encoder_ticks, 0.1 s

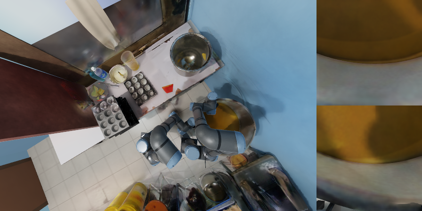R joints -90 -117 -122 -37 85 139, 468 -377 646, -10 -9 -99, -66 75 0, 88. L joints -133 -122 -123 -16 79 48, 260 -276 640, -2 -25 -97, -100 5 1, 88. Camera 304 -36 1956, 7 14 -99, 10 -99 -13
1027,719,662,1624,3014,3628,88,536,663,645,1866,2948,2598,88

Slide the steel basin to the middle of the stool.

999,704,692,1610,3015,3634,88,542,649,677,1851,2938,2638,88
